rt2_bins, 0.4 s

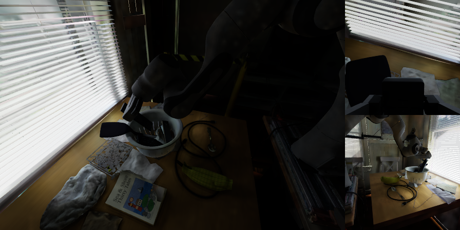R 786 67 249, 65 3 -76, 18 -98 12, 44. Camera 484 485 607, 19 -75 -63, -97 -26 1

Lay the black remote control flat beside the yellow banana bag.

0 93 150 165 131 159 122 147
